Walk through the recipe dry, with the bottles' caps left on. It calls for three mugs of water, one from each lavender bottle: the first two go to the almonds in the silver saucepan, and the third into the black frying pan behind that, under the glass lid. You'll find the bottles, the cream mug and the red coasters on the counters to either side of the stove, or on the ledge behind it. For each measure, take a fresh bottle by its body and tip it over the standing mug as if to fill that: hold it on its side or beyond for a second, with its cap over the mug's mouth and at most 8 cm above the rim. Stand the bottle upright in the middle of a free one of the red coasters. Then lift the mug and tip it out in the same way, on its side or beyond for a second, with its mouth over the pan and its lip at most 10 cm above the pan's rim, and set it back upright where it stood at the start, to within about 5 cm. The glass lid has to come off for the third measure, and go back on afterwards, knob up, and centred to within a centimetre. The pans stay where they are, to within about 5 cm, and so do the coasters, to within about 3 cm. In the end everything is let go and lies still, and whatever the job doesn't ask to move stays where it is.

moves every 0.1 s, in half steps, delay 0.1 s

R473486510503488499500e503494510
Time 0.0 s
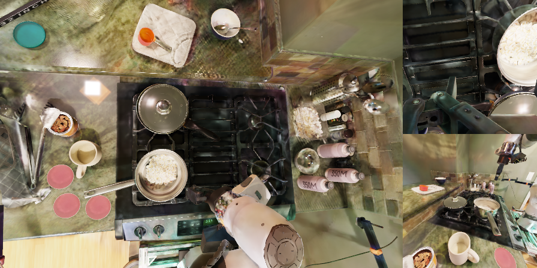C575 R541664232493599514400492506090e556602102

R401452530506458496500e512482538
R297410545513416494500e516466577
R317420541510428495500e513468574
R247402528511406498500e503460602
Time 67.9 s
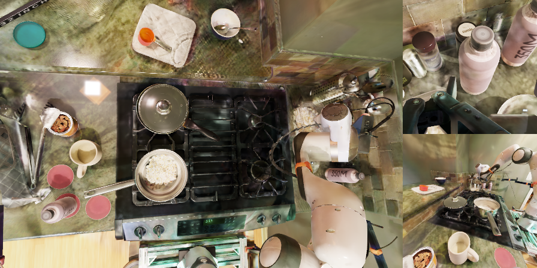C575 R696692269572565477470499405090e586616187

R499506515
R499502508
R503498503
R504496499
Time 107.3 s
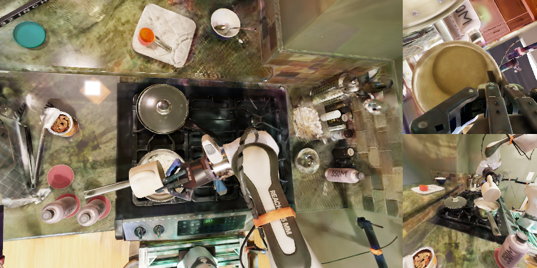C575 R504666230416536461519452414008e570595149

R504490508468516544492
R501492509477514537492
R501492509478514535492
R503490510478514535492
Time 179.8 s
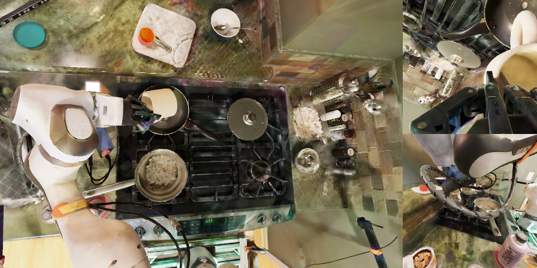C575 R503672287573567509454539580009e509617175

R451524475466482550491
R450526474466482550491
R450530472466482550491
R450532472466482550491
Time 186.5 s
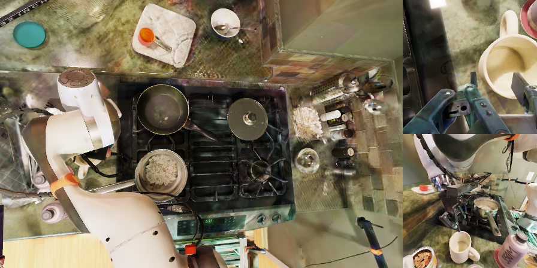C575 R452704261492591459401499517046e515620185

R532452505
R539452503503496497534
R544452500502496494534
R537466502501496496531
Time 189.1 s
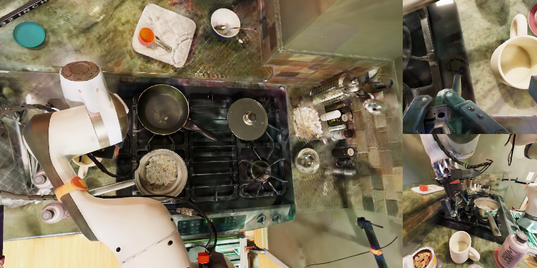C575 R459694263495592461401501516080e520616184

R613500589508514501500e546494526
R660500614512518502500e566490531
R700498627514522503500e582486532
R735496629518526502500e596484528
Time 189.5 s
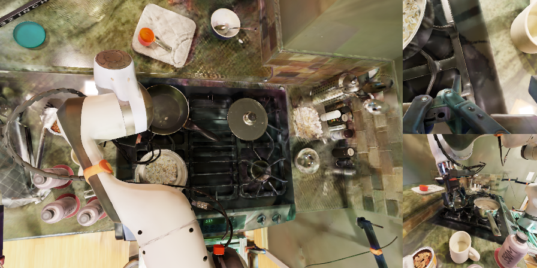C575 R477695277493594467403500522080e526615188

R761492621519528500500e605480521
R781490604522528499500e609478510
R694492562513518498500e575484502
R701490549514518496500e575484496
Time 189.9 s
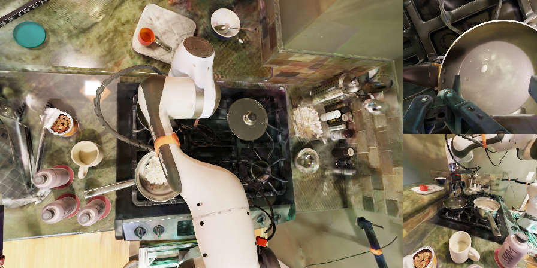C575 R518694297490597479407498536080e541613192

R717488540517520493500e577484490
R756486537520522490500e585482485
R781484520518524489500e592482478
R774480501517522489500e587482473
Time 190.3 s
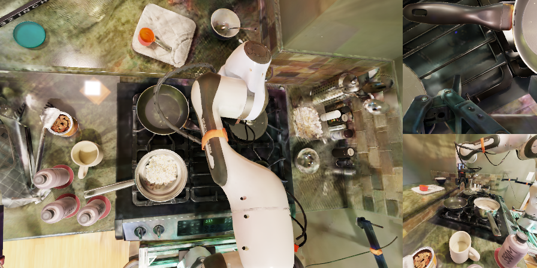C575 R554692304492599489411498545080e554611191

R742482485515520488500e574484470
R696484478512516489500e556486471
R645488478509512492500e540488476
R592494483506508496500e527492484
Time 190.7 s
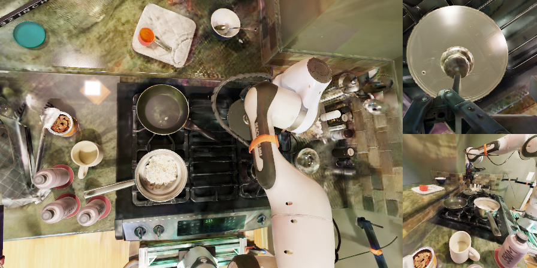C575 R593688303498600498416500554080e565609187

R546500488e513496492
R517504493
R505504498
R505504498
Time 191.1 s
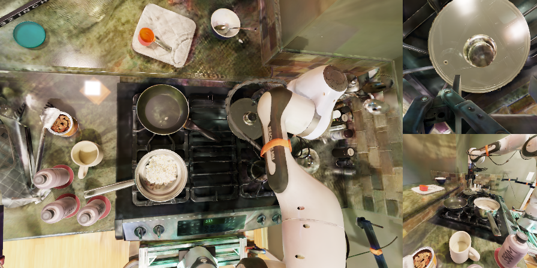C575 R600687302500600500417499555080e568608185

R510504497
R510504497
R509504499
R506502500
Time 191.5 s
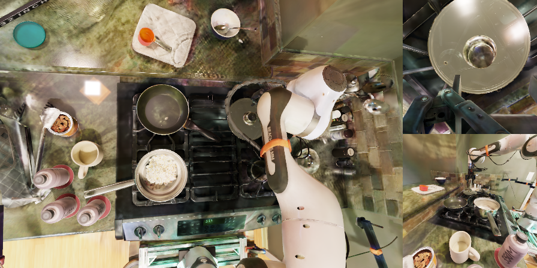C575 R601688301499600500417500555080e568608185

hold
hold
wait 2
R501530498
R501560496
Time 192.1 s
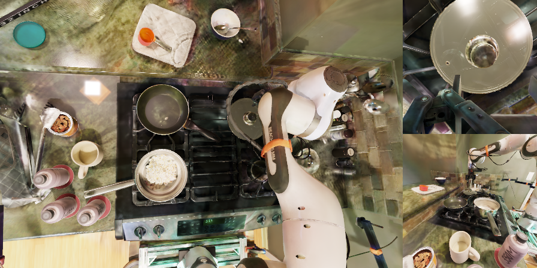C575 R602688301500600500417500556080e568608185

R503582492
R502574494
R501566496
R500554500
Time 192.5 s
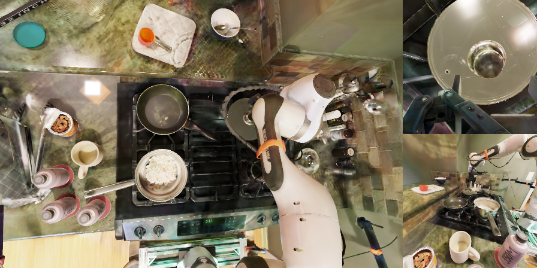C575 R602698300500600500417500556080e568608185

R499548502
R499542502
R499536504
R499530504
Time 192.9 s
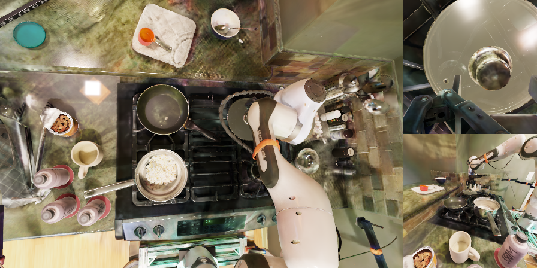C575 R602705300500600500417500556080e569609186

R499524504
R499522504
R499522504
R498524506
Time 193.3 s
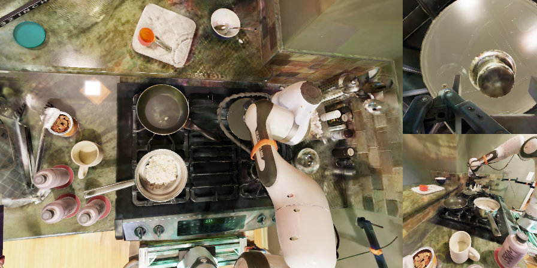C575 R602708299500600500417500556080e569609187

R500518506
R500514506
R500508506
R500506506
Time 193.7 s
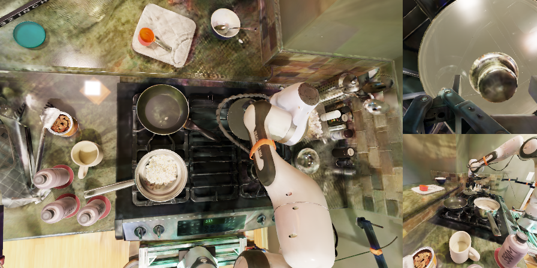C575 R602710299500600500417500556080e569610187

R498504506
R498504506
R498504506
R499502504500500500460
R499502504500500500460
R499500504500500500460
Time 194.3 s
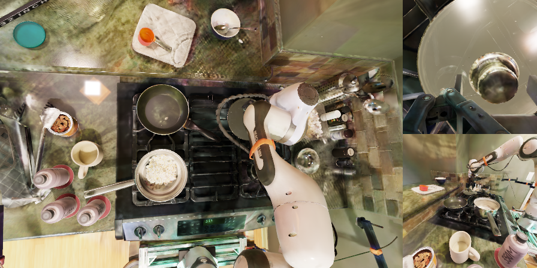C575 R602711300500600500417500556071e569610188

R499498504500500500460
R499498504500500500460
R501498504500500500460
R501498504500500500460
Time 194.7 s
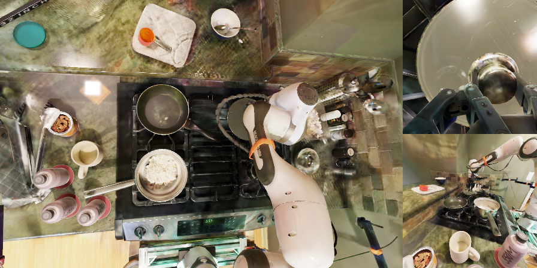C575 R602711300500600500417500556044e569610188

R501498504500500500460
R501498503500500500460
hold
hold
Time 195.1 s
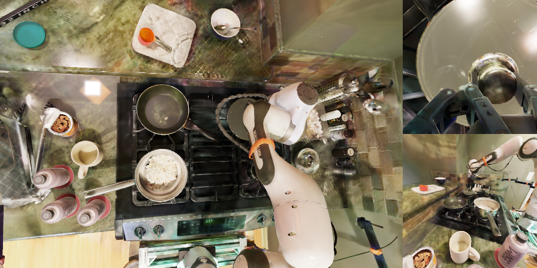C575 R602711300500600500417500556044e569610188

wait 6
R499470497
R499442497
R484404497498498499490
R470374494500496500490
R434370488500492500490
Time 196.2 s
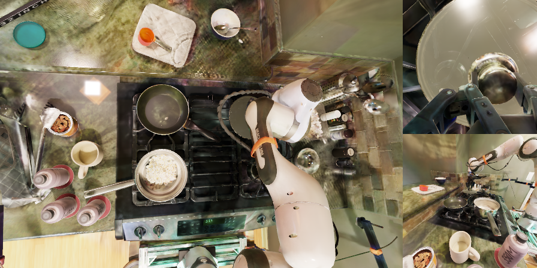C575 R602705301500600500417500556044e568610188

R405376482500488500490
R391406480498486499490
R389434479498486499490
R400454478498488499490
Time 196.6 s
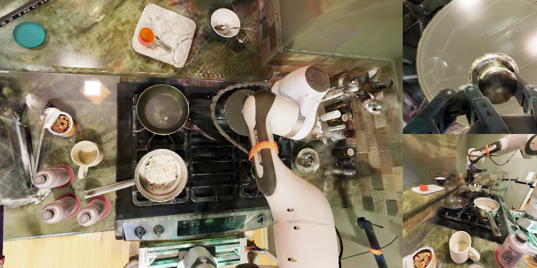C575 R589689301499600500414499550044e565606183

R408470477499488497490
R412478474499488497490
R410480472499488497490
R409482469499488496490
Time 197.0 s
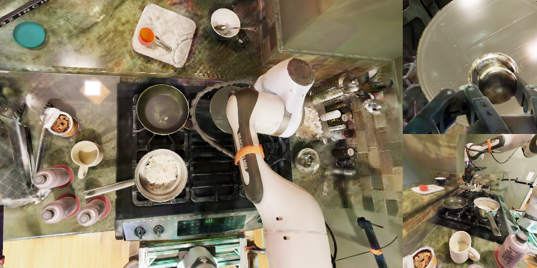C575 R573685302498600500410498544044e561605182

R407482468499488496490
R407484468499488496490
R407486468499488496490
R410488467499490496490
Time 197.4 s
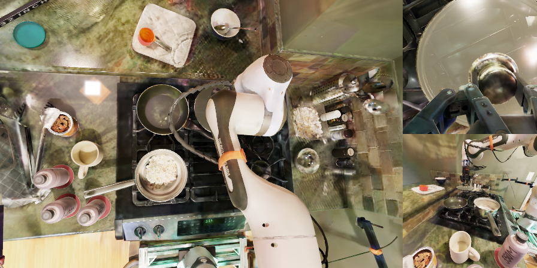C575 R558684302498600500408498538044e558604181

R411488470499490496490
R411490470499488496490
R412490472499488496490
R412492472499488496490
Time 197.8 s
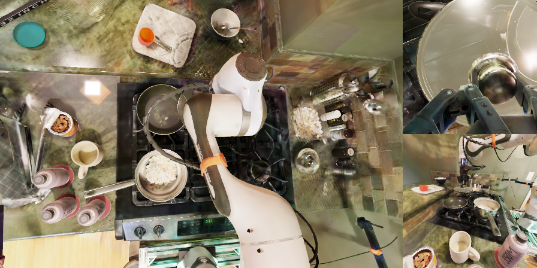C575 R541684300498600500405498531044e554604180

R413494477499488496490
R413498481499488496490
R414500486499488496490
R415510494499488496490
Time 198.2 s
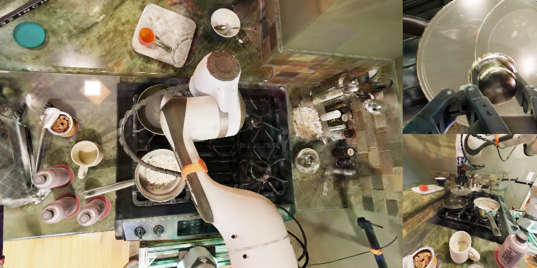C575 R528684299498600499403499526044e551604180

R416516505501490496490
R421518513501490496490
R442512516503492497490
R463520521
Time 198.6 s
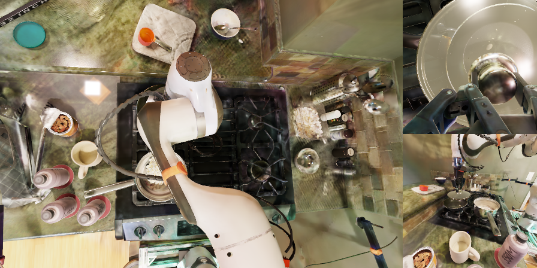C575 R514688298499600498402500519044e548605183

R481524525
R489526526
R492526525
R490520522
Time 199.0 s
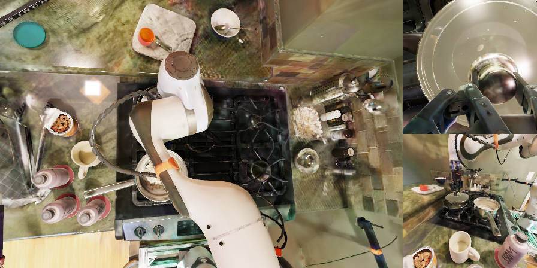C575 R512692299500600498402500518044e547607185

R489514520
R490510518
R490508516
R490506516504498499490
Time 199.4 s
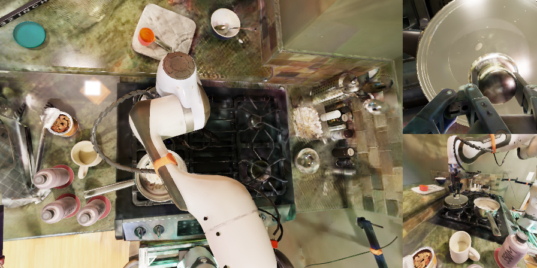C575 R511696301500600498402500518044e547609188

R491506514
R494500513
R494496511
R495492509
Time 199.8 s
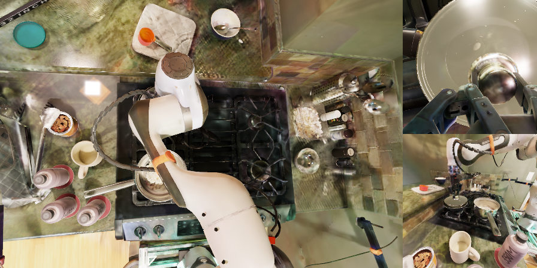C575 R510698302500600497402500518044e546610189

R495490509
R497490509
R498492506
R499496504
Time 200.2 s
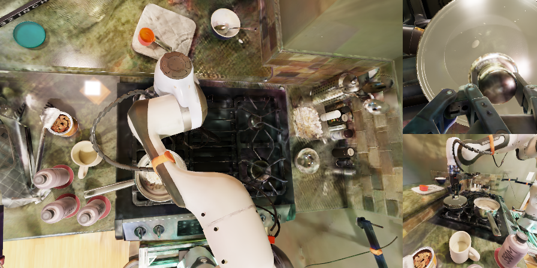C575 R509698303500600499401500517044e546610189

hold
hold
R504500499
R503500499
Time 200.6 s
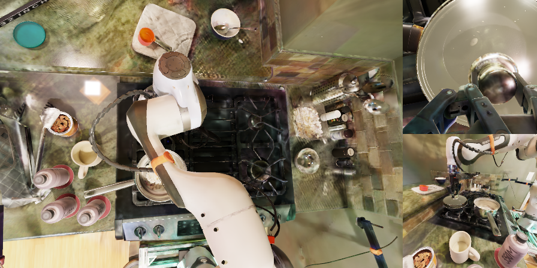C575 R509697303500600500401500517044e546610189

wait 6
R501508496
R501514496
R502518494
R501522496
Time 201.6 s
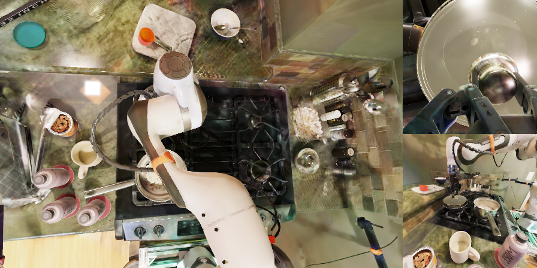C575 R509698303500600500402500517044e547610189

R501524496
R503524497
R503524497
R503518497
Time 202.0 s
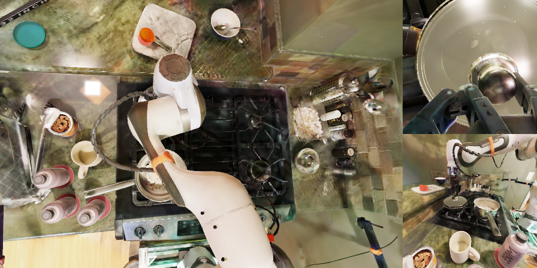C575 R509701303500600499401500517044e547610190

R503512497
R503506497
R503504497
R503502497500500500536
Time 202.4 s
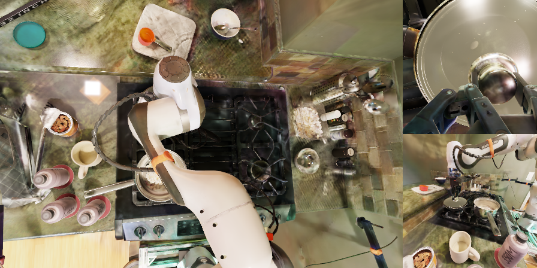C575 R509702303500600499401500517044e547611190

R503502497500500500536
R503500497500500500536
R501500496500500500528
R502504494498500499518
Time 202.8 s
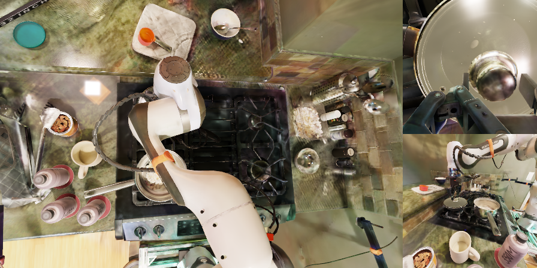C575 R509702303500600500402500517067e547610190

R502504494498500499508
R502506494
R502504494
R501504496
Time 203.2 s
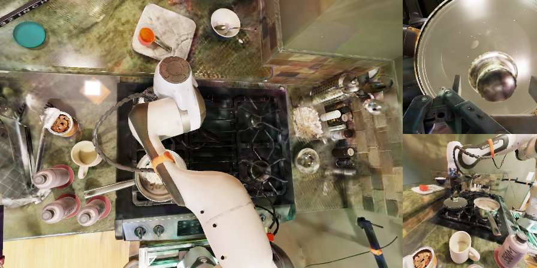C575 R509702303500600500402500517080e547610190

hold
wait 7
R498474499
R498452499
R498420499
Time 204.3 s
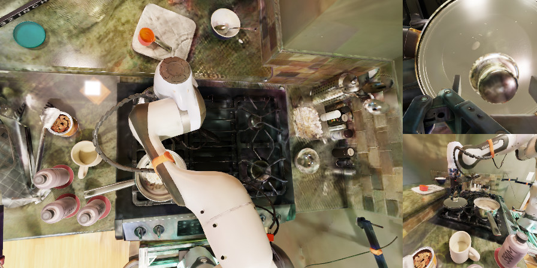C575 R510701303500600500402500517080e547610189

R498396499
R495378502
R492372504
R490408505
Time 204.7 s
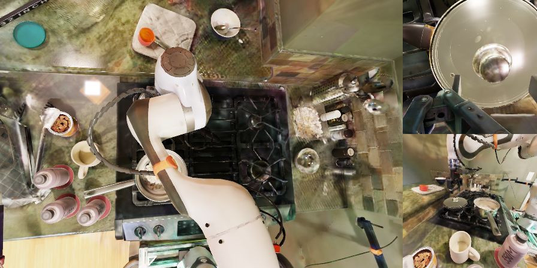C575 R511687302501600501402501518080e547608186

R487450506
R487486506
R485504506497498503500
R487508506497498503500
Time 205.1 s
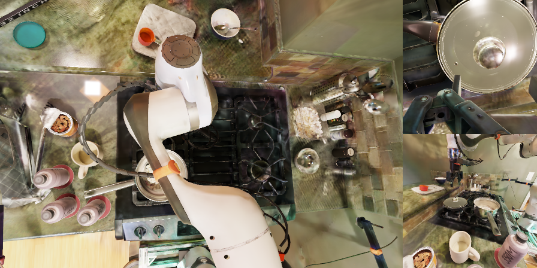C575 R511677302502600501402501518080e547607185

R487506506497498503500
R487506506
R489502507
R492500506
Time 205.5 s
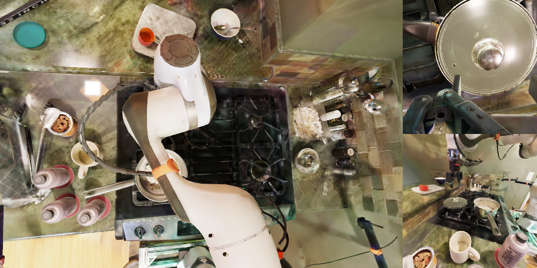C575 R510678302501600500402501518080e546608186

R494498504
R497496501
hold
hold
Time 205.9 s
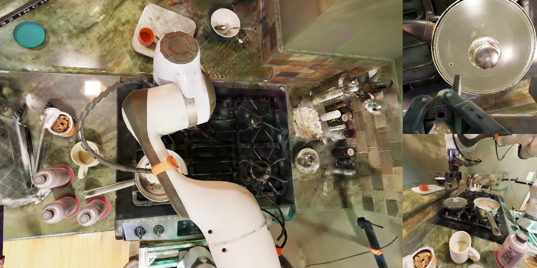C575 R509678303500600500402500518080e546609187

hold
hold
hold
hold
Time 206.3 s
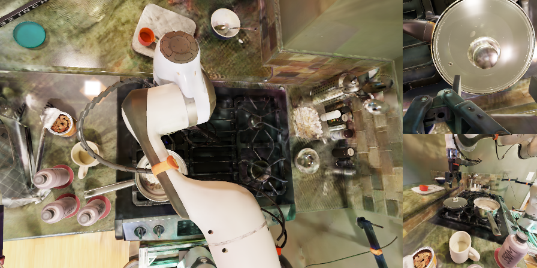C575 R509678303500600500402500517080e546609187

hold
hold
hold
hold
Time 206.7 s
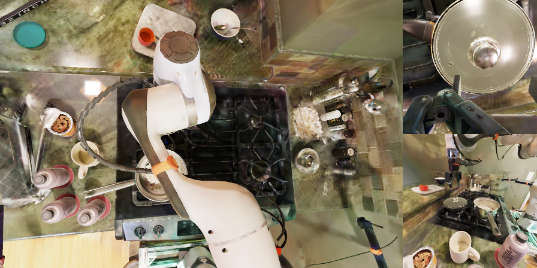C575 R509678303500600500402500517080e546609187

hold
hold
hold
hold
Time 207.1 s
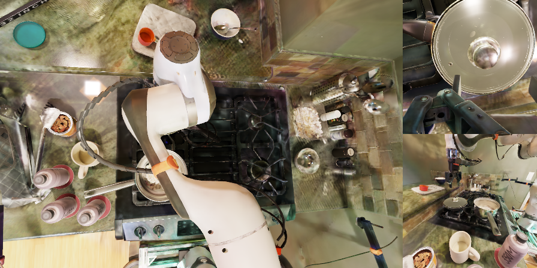C575 R509678303500600500402500517080e546609187

done
